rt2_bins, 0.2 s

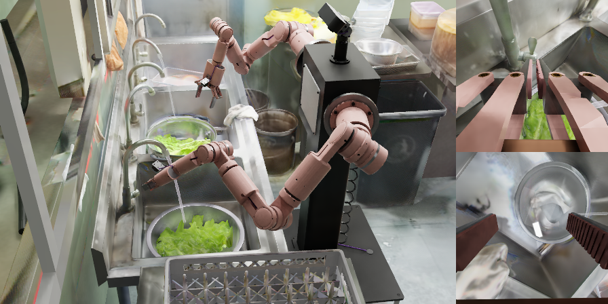R 386 -441 67, 30 -1 -96, 63 -75 20, 81. L 614 156 93, 57 -47 -67, -64 -77 -1, 6. Camera 488 1563 1178, -8 -82 -56, -99 10 0

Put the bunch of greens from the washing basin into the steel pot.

0 128 128 128 128 128 128 1 106 143 124 136 128 111 212
